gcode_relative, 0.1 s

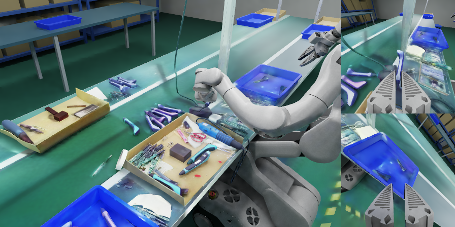R 286 -522 195, 56 -14 -82, 49 -74 46, 40. L 553 107 110, 27 -68 -68, -92 -39 2, 18. Camera -33 1182 792, 52 -67 -53, -79 -61 0

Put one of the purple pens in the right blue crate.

T1 G91 G1 X0.0 Y0.0 Z0.0 A0.0 B0.0 C0.0 S41.5
T2 G91 G1 X-1.6 Y-4.9 Z1.3 A-0.1 B-0.2 C-0.8 S0.0
